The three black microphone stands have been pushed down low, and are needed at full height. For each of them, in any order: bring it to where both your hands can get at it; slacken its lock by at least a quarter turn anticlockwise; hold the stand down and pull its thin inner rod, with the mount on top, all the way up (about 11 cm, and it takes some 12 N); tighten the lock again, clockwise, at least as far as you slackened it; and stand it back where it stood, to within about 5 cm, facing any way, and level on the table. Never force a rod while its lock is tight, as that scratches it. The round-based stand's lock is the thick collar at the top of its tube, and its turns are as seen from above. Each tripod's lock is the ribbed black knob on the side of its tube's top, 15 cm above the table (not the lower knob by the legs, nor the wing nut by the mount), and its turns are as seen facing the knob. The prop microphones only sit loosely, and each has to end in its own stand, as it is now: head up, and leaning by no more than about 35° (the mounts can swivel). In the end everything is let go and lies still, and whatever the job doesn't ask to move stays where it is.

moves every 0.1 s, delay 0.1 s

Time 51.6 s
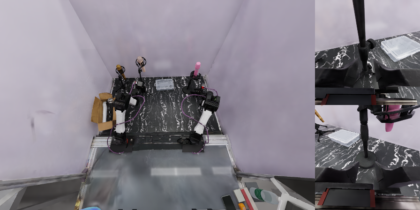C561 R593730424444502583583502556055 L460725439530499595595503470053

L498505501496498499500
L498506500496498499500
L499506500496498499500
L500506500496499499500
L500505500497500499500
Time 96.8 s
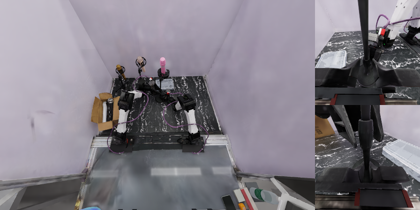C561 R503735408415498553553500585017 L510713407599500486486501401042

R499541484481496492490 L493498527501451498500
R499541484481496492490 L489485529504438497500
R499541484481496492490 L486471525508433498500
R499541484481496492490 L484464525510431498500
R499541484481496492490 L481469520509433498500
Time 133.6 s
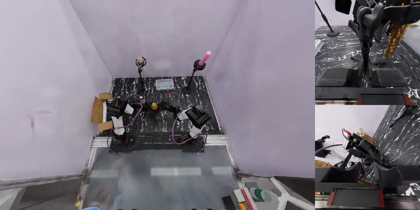C561 R490707362409502542526582551046 L490721364599500488488499401013

R519500478528470490495 L496518488488501504490
R516500485536464490492 L496518488487501504490
R509493490543460493495 L496518488487501504490
R499493497548460495500 L496518489488501504490
R494503501548461496500 L496518488487501504490
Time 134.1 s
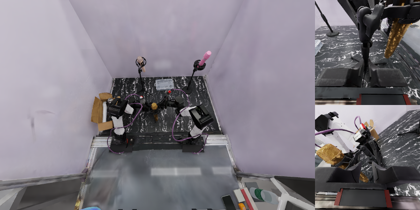C561 R494700362401498514511552585038 L490721364599500488488500401013

R489511503542467497500 L496518488487501504490
R486512505536472499500 L496518488487501504490
R483514502523481500500 L496518488488501504490
R479515499513487499500 L496518489488501504490
R479517493503492498500 L496518488487501504490
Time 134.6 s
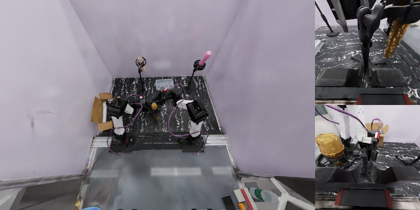C561 R489696367402499481481501598038 L490721364599500488488500401013

R479517490498494497500 L496518489487501504490
R482517491495496497500 L497518490488500504490
R485518492494497497500 L499518490488500504490
R488516494494499497500 L500518491488500504490
R492512498495500498500 L500518491488500504490
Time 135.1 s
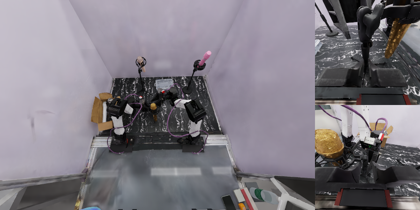C561 R485697365403501474474498597038 L488721363599500487487499401013

R494510499496500498500 L500518491488500504490
R494510499496500498500 L500518491488500504490
R495509500496501498500 L500518491488500504490
R496508500497501498500 L500518491488500504490
R497507501497501499500 L500518491488500504490
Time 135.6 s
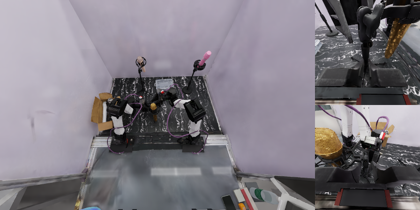C561 R484698364403501474474500597038 L488721363599500486486499401013

R498505501 L500518491488500504490
R500503502 L500518491488500504490
R502501501 L500518491488500504490
R503499501 L500518491488500504490
R503499501 L500518491488500504490
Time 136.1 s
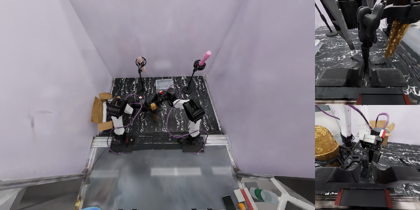C561 R482700364403501475475502597038 L488721363599500486486499401013

R502500500 L500518491488500504490
L500518491488500504490
L500518491488500504490
L500518491488500504490
R503500498501499500462 L499524490484499506490
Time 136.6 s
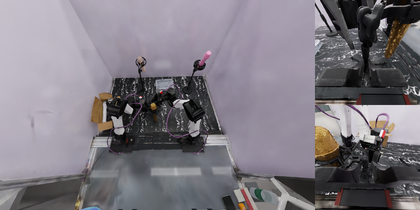C561 R482700364403501475475502597038 L488721363599500486486499401013

R504500497501499500462 L499530488481498507490
R503500499501501500476 L498535486478498508490
R503500500501501500476 L497540483475498509490
R504493500500501499476 L497544482473498510490
R506485500498501499490 L496549480470498510490
R505473500501501500490 L496551480469497511490
R504461501504501502490 L495553479468497511490
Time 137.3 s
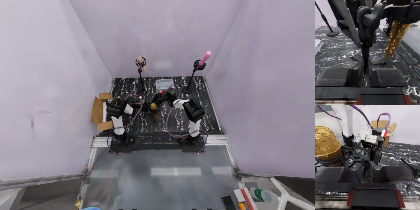C561 R482700363404501473473503596025 L488721364599500487487500401013

R504462501504501502490 L495552478468497511490
R504462501504501503490 L495552478468497512490
R504462501504501503490 L495553477467497512490
R504462501504501503490 L494554477467497512490
R504462501504501503490 L494554477467497512490
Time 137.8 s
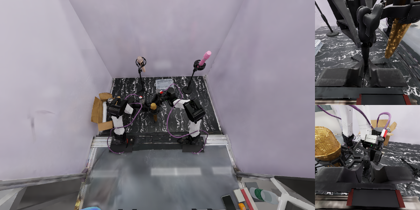C561 R483700363404503473473503596025 L488721364599500487487500401013

R504462501504501504490 L494554477467497512490
R504462501504501504490 L494554477467497512490
R503463501504501504490 L494554477467497512490
R503464501505501504490 L494554477467497512490
R502464500506500505490 L493554477467497512490
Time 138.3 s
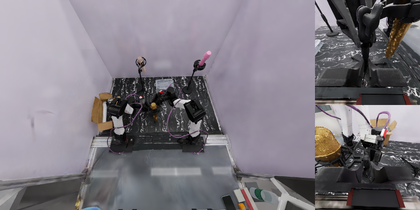C561 R483700363404504474474506596025 L489721364599500487487499401013

R501467500507500505490 L492555477468498512490
R500474501508500505490 L491555477468498512490
R499482501509499505490 L491555477468498512490
R498489501509499504490 L491555477468498512490
R498493502509499504490 L491554477468498512490
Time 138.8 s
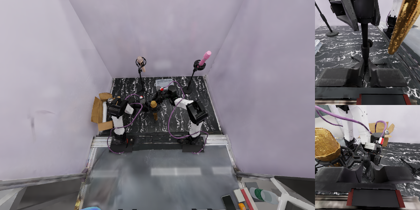C561 R484693363403502475475509597025 L490721363599500487487499401013

R498494502509499504490 L491554477468498512490
R498494502509499504490 L491554477468498512490
R498494502509499504490 L491554476468498512490
R498495502509499504490 L491554476467498512490
R498496502508500503490 L491554476467498512490
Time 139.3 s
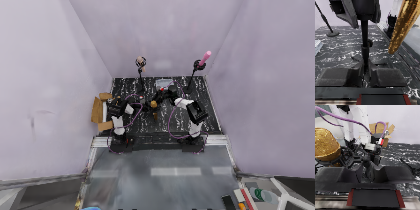C561 R484692363403502475475508596025 L490721364599500488488500401013

R498496502508500503490 L491554476467498512490
R498496502508500503490 L491554476467498512490
R497489501511499504490 L491555475466498512490
R496482500514499506490 L491555475466498512490
R496474499512499505490 L491555475466498512490
R496467499510499504490 L491555475466498512490
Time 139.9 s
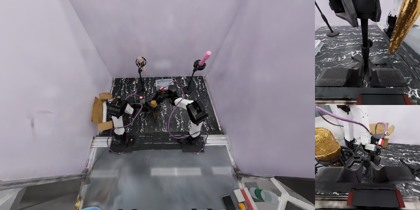C561 R484692363403502474474507596025 L490721364599500488488500401013

R497456499509500504490 L491555475466498512490
R497448497508500504490 L491555474466498512490
R498444496509500504490 L491556474466499512490
R498443497509500504490 L491556474465499512490
R498446497509500504490 L491556474465499512490
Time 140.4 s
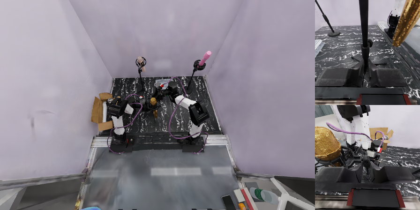C561 R483681364404502473473505596025 L489721364599500489489500401013

R498451497510500505490 L491556473465499512490
R498459497510501505490 L491556473465499512490
R498465497511501505490 L491555473465499512490
R498471497510501505490 L491556472465499512490
R498471497510501505490 L491556472465500512490
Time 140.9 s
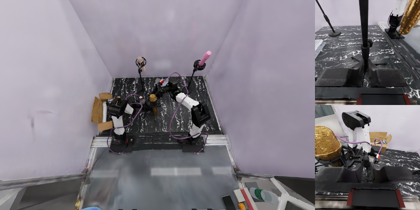C561 R483672364404502472472504596025 L489721365599500490490500401013

R498471497510502506490 L491556472465500512490
R498471497510502506490 L491556472465500512490
R498471497510502506490 L491556472465499512490
R498471497510502506490 L491556472465499512490
R498471497510502506490 L491556472465499512490
R498471497510502506490 L491556472465500512490
R499495494499501500490 L491556472465500512490
R500519491488501494490 L491556472465500512490
R501540489480501489490 L492549475469500511490
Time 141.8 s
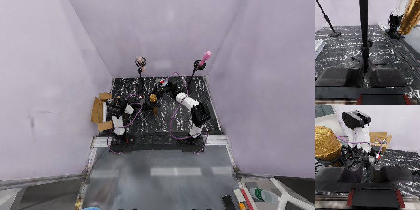C561 R483672364404502472472503596025 L489721365599500490490501401013

R502560487472501485490 L493542477473501509490
R503580485465501481506 L494537479476501508490
R504599482458501477500 L495533481478502508490
R506598482459500478514 L495529483480502507490
R508597483460499479512 L496525485483502506490
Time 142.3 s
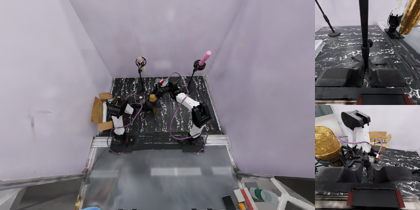C561 R483672364404503473474504596025 L489721365599500489489500401013

R516596484460497480510 L496521487485502505490
R524597487459496481500 L497517488487502505490
R533598495460499483500 L497518488486501505490
R540602503461502484500 L497518488486501505490
R532612509472512487500 L497518488487501504490
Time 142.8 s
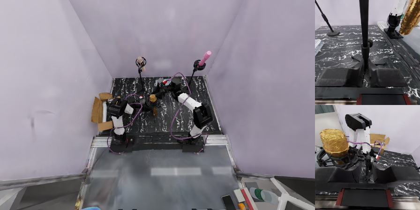C561 R488668364404500473473494596036 L489721364599500488488500401013

R522622512480521489500 L497518489487501504490
R514631499480522488507 L497518489488501504490
R512634493478522486507 L497517489488501504490
R508631494469516483506 L497518489487501504490
R505630499461511481500 L497518489487501504490
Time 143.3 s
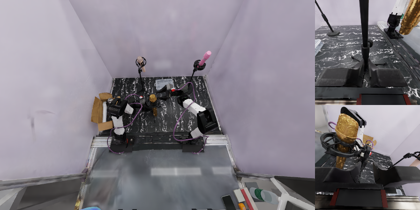C561 R497669365401493491494465594043 L489721364599500488488500401013

R502630502455507480500 L497518489487501504490
R501634500450505479500 L497517489488501504490
R501636498448504479500 L497517489488501504490
R501637497447503478500 L497518489487501504490
R501634496448502478500 L497518489487501504490
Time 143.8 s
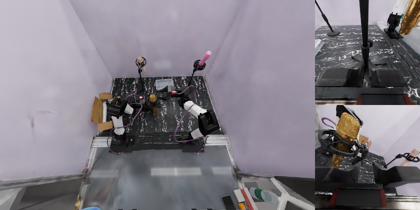C561 R498669366400491497501459591043 L489721364599500488488500401013

R502623495451501480500 L497518489487501504490
R503608493457501482500 L497517489488501504490
R504590491463500484500 L497518489488501504490
R504570490469500487500 L497518489487501504490
R504552490476499490500 L497517489488501504490
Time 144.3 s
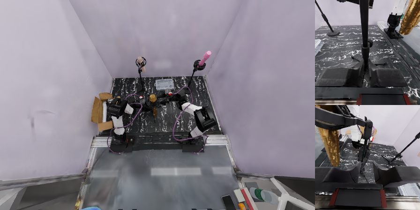C561 R497691367400501501501483599043 L489721364599500488488500401013

R504536490482499493500 L497518489487501504490
R503522492487499495500 L497518489487501504490
R502512494491499497500 L497518489488501504490
R501506496494499498500 L497518489487501504490
R501503497497499499500 L497518489487501504490
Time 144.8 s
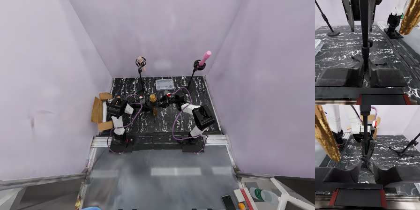C561 R498701365400508500500499600043 L489721364599500488488500401013

R500501498 L497517489488501504490
L497517489488501504490
L497518489487501504490
L497518489487501504490
L497518489488501504490
R501493506508510504500 L497517489488501504490
R502487512514521508500 L497517489488501504490
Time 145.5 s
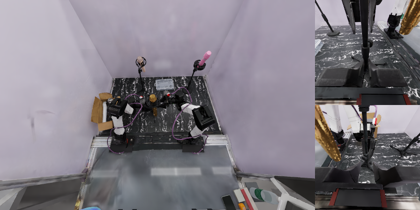C561 R498702365400509500501502600043 L489721364599500488488500401013

R506487508520532510500 L497518489487501504490
R509479505526540513500 L497518488487501504490
R506479499528538511500 L497517489488501504490
R502483497527535509500 L497518489488501504490
R491487506521523505500 L497518489487501504490
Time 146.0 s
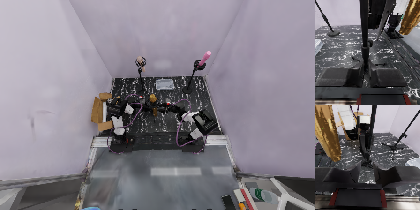C561 R498708358404503529529490595043 L489721364599500488488500401013

R484490513516513503500 L497518489487501504490
R482488521512508503500 L497518489488501504490
R481487523509506503500 L497518489488501504490
R485477519509504505500 L497517489488501504490
R490472514510503506500 L497517489488501504490
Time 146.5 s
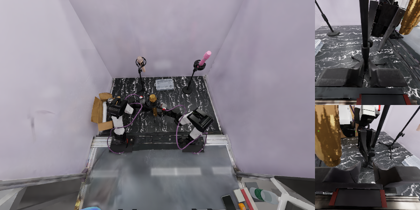C561 R492714357408504539537482591043 L489721364599500488488500401013

R496474513509503506500 L497518489487501504490
R497477511509503505500 L497517489488501504490
R497477511508503505500 L497517489488501504490
R497477511508503505500 L497518489487501504490
R497479510507503504500 L497518489487501504490
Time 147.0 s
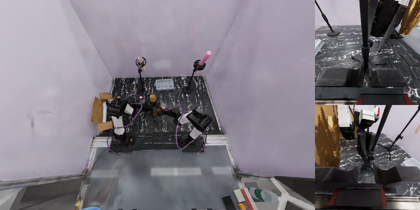C561 R491711359408501539538480590043 L489721364599500488488500401013

R498485507505502503500 L497517489488501504490
R500493503503501502500 L497518489488501504490
R500497501 L497518489487501504490
R500500500 L497518489487501504490
R500502499 L497518489487501504490
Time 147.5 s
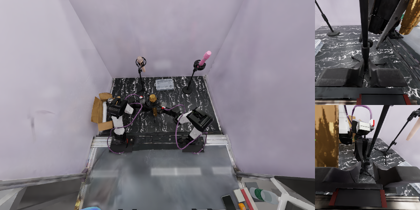C561 R490706361409495541541476588043 L489721364599500488488500401013

R501503499 L497517489488501504490
R501504499 L497518489488501504490
R501504500 L497518489487501504490
R500504499 L497518489487501504490
R500504499 L497518489488501504490
R500503498 L497518489488501504490
R500502499 L497517489488501504490
R500502499 L497518489487501504490
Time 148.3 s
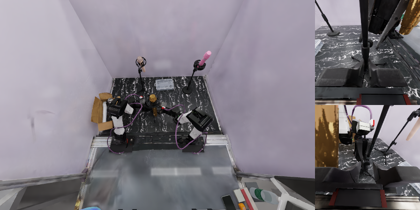C561 R490706361409495541541476588043 L489721364599500488488500401013

R500502499 L497518489487501504490
R500502499 L497517489488501504490
R500502499 L497518489488501504490
L497517489488501504490
R500502499 L497518489488501504490
R501502499499500499460 L497518489487501504490
R501502499499500499460 L497517489488501504490
R501502500499500499469 L497517489488501504490
R500502499499500499479 L497517489487501504490
R500502499499500499479 L497518489487501504490
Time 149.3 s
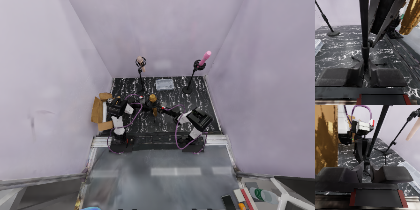C561 R490706361409495541541476588022 L489721364599500488488499401013

R500502499499500499479 L497518489488501504490
R501505499487501503490 L497517489488501504490
R501508499475503506490 L497518489487501504490
R501508499461505512490 L497518489487501504490
R500508499451505516490 L497518489488501504490
R500505499447505519490 L497518490488500504490
R498502499446503522490 L497518491488500504490
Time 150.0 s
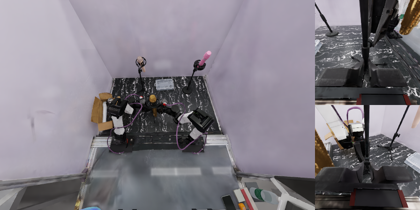C561 R490706361411497546546506589022 L489721363599500487487499401013

R498500499447501524490 L497517492488499504490
R498497499448499526490 L497517492488499504490
R498495499450498528490 L497518493488499505490
R497494500451498529490 L497518494488498505490
R497493501452498529490 L497518494487498505490
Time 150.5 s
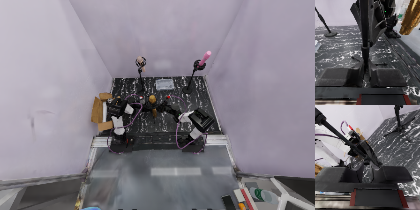C561 R491707361413502550539565565022 L489721362599500485485499401013

R498492502453498530490 L497518495487498504490
R498492502453498530490 L497517495487498504490
R498491503453499531490 L497517495488498504490
R498491502454499531490 L497517495488498504490
R499490503454499531490 L497518495488498504490
